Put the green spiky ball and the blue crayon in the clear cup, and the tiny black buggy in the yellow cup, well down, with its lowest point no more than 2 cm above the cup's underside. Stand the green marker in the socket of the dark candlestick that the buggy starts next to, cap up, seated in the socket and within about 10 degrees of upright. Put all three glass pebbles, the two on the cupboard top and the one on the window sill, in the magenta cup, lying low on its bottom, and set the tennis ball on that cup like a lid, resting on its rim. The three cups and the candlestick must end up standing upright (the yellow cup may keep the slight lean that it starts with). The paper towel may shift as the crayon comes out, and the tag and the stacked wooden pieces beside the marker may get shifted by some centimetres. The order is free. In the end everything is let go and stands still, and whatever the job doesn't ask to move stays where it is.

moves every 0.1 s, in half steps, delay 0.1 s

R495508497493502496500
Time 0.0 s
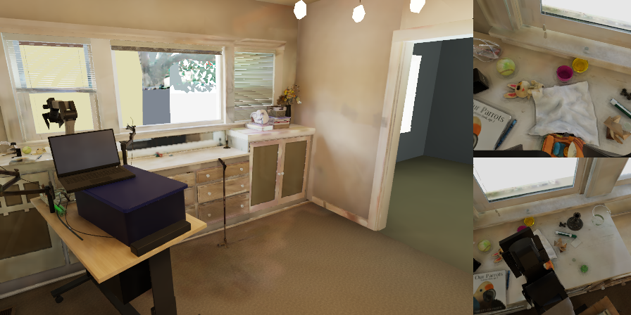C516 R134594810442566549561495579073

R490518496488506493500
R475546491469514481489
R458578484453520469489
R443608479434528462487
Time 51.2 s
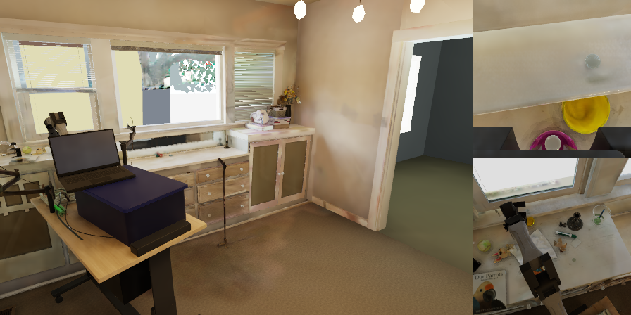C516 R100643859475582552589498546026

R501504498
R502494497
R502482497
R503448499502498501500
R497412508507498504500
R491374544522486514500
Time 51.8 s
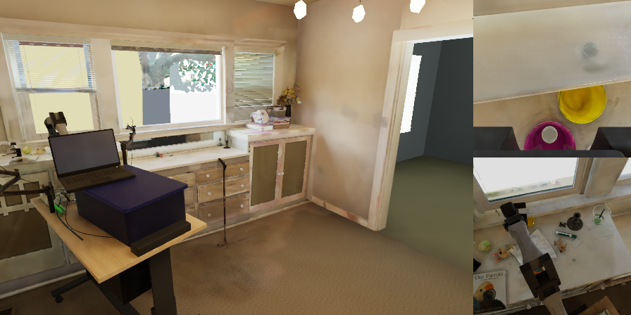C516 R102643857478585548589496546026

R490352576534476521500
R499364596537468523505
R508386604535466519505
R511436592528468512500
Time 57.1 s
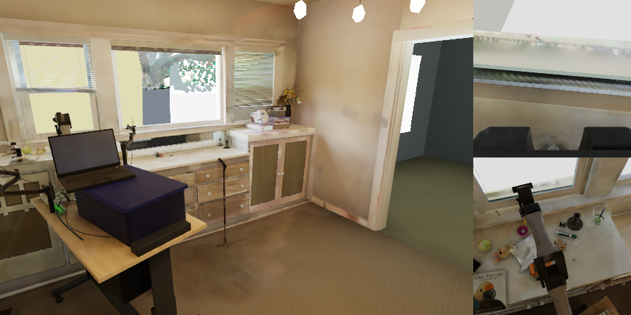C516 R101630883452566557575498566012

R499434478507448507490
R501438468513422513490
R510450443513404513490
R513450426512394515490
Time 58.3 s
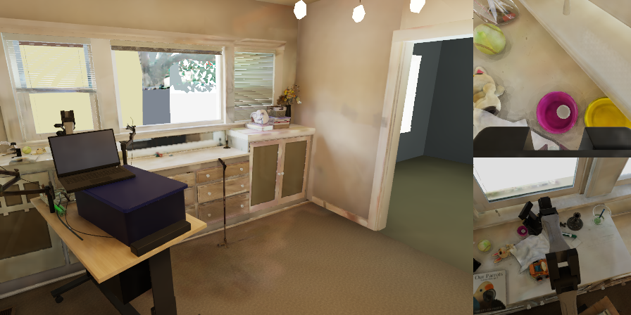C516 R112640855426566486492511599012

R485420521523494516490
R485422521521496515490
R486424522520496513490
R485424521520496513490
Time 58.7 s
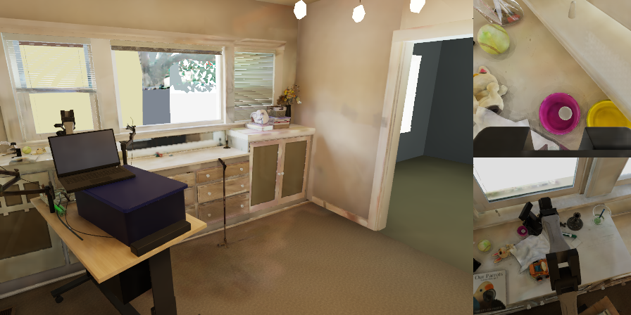C516 R112639854425565486489509599012

R486430519519498512490
R488444519515498509490
R493466512510500506490
R496492507
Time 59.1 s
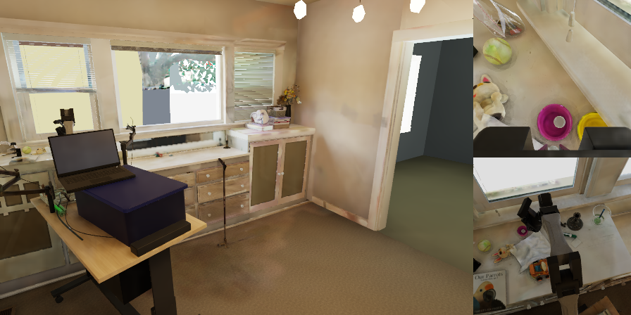C516 R111630856422562490488501599012

R500510500
R504514498
R502514497
R502514497
R502514497
R502514497
R502514497
R502514497
R504512498
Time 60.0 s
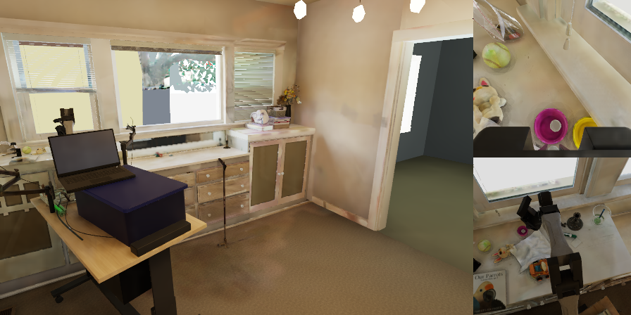C516 R110628857421561491488498599012

R503510499
R501510498
R503510499
R503508499
R502506501
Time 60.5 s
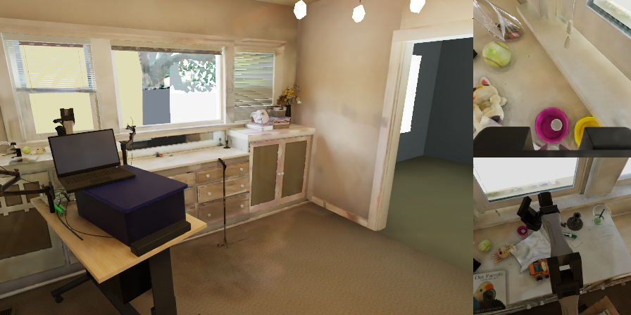C516 R110629857421561491488499599012

R502506501
R488512500
R475518499
R453532497
R436546493
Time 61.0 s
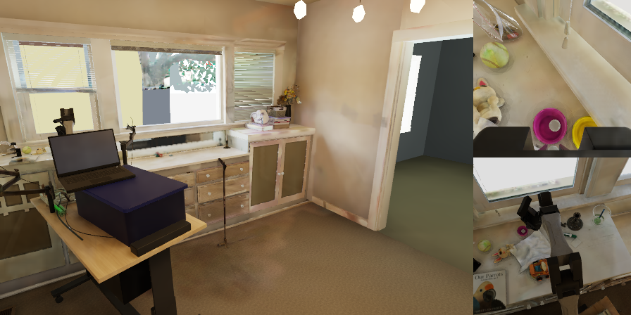C516 R110629858421561493489498599012

R432556484
R440554484
R460540492
R479536496
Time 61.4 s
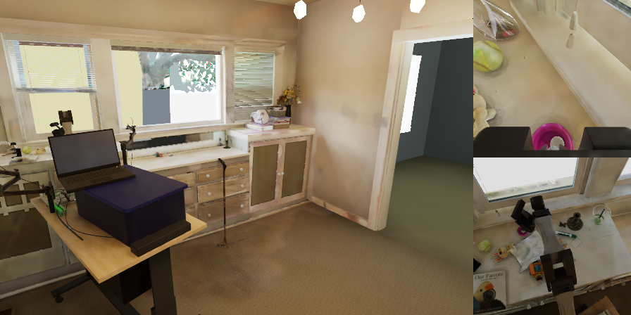C516 R101637857421561492488499599012

R490532494
R492530490495498497490
R493526489495498497490
R492522490
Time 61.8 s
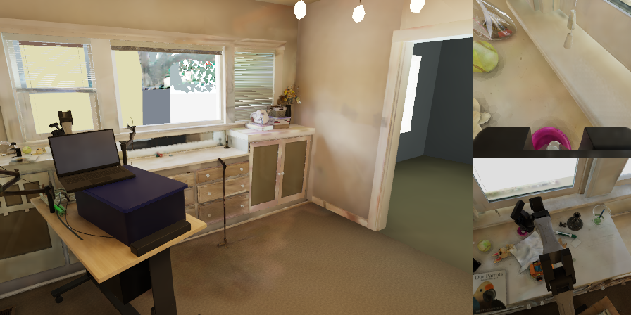C516 R100639857421561493489498599012

R492518490
R492518490
R492516490
R491510492
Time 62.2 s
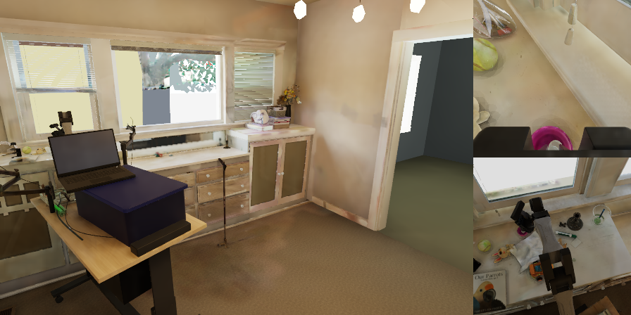C516 R100640857421561492489499599012

R493504496
R497498498
R499496502
R501496503
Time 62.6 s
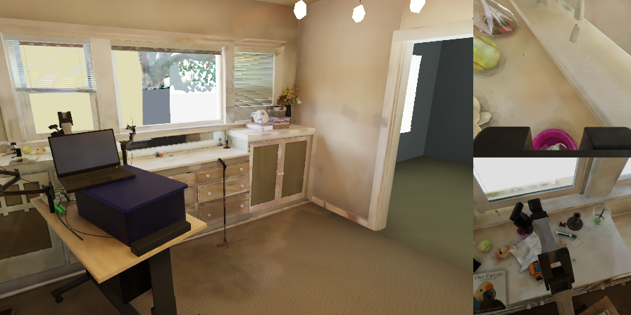C516 R099642856422562491488500599012

R501496503
R501496503
R501496503
R501496503
R501496503
R501496503
R499496502
R501496503
R501496503
R501496503
R499496502
R499496502
R501496503
R501496503502500501514
R499496502502500501511
R499496502500500500509
R499496502
R499496502
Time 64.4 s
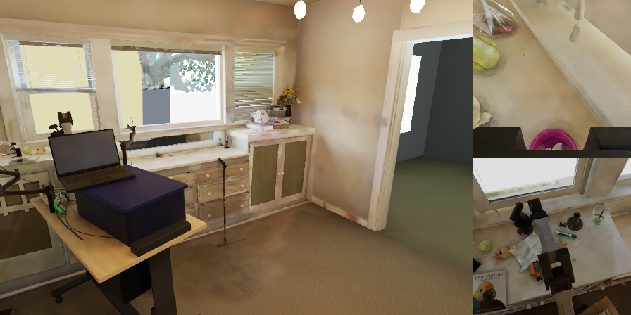C516 R099642856422562491488500599020

hold
hold
R503488499
R504476500
R510444506
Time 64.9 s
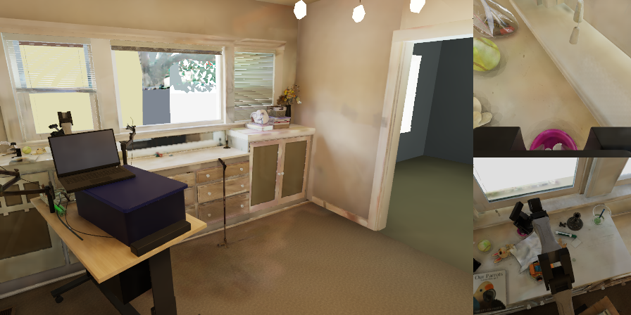C516 R099641856422562490488501599020

R517414511504500500500
R551418539515498491500
R591434566526498481500
R624466596536500473506
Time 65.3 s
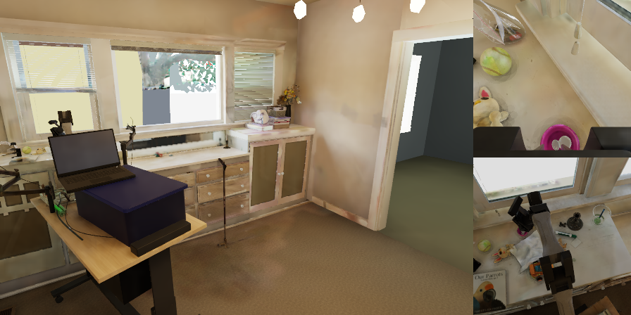C516 R104629855425565489488504599020

R642504605537500464506
R649532602534500457512
R645536597533498454509
R635532590534498457514
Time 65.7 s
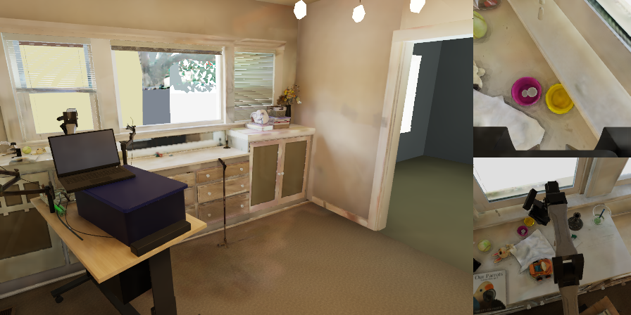C516 R126625870437578501491491599034

R627528588535498463508
R607534571525498471507
R590546549510496476500
R560542528503496483500
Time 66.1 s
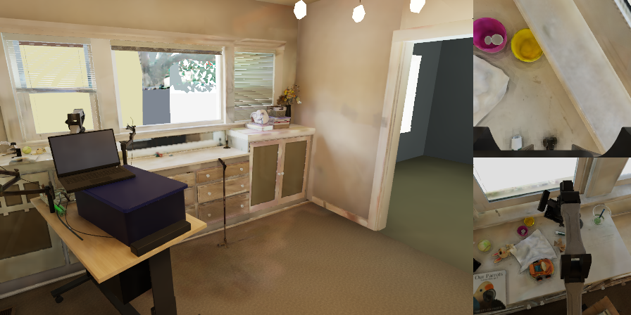C516 R144629882450586514490478597046

R536546522502494489500
R519534512501494494500
R507520507502494497500
R508518498
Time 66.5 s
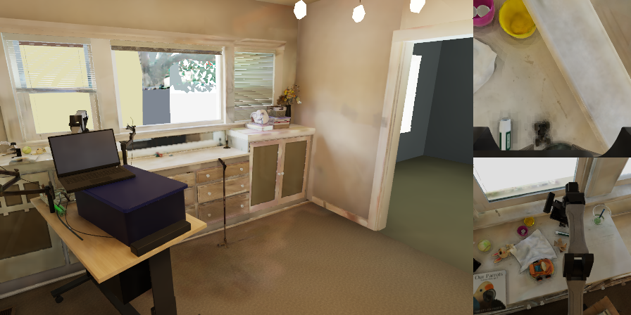C516 R149634886454588515488477597046

R508506498
R507502500
R508496498
R506488501
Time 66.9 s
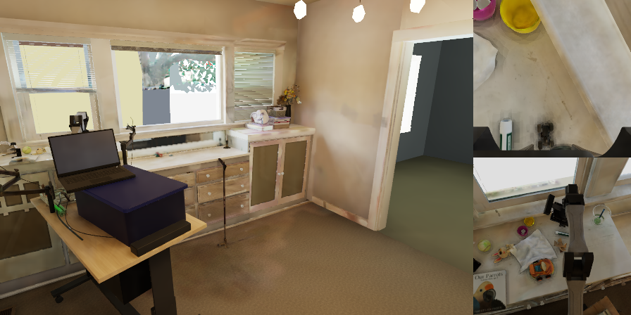C516 R150636885455588513487479597046

R507488500
R503482502
R502482501
R498482503
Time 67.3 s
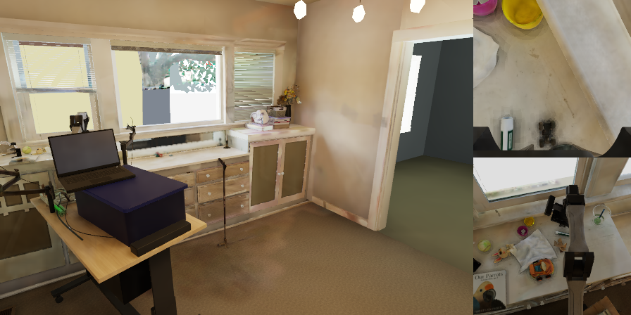C516 R151637885455589512486480597046

R498486503
R499492502
R499494502
R499496502
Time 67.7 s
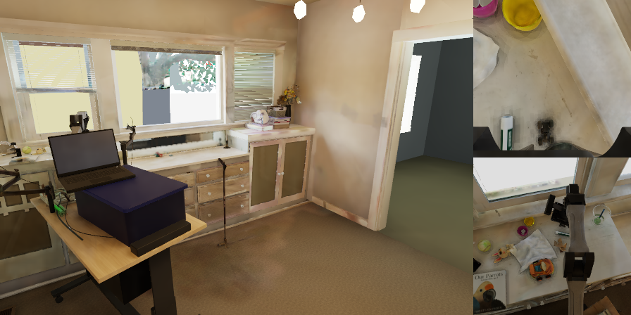C516 R151636885455588513486478597046

hold
hold
hold
R493508500498502499500
R486516500497504501500
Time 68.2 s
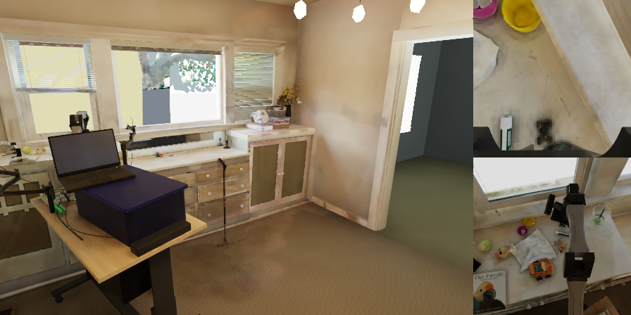C516 R151635885455588514486478596046

R474536500496508500500
R466564498491512499500
R472582488485510498500
R477588476480508495500
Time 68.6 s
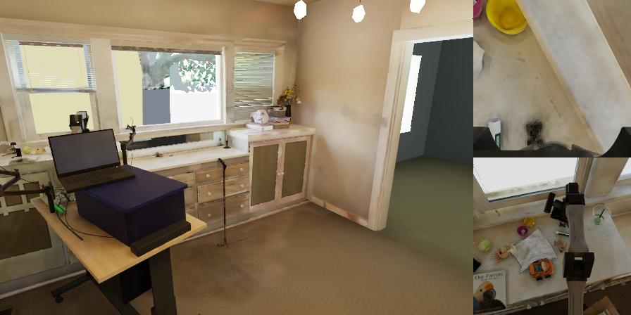C516 R149635888455587519490474596046

R485580479482504496500
R493576484483504494500
R495576485484502495500
R493574484484502495500
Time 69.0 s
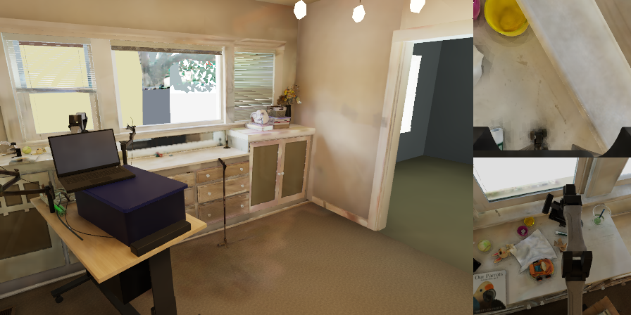C516 R148638888456588518491476597046

R493568484483502497500
R493566484483502497500
R492566486485502498500
R491562488488502497500
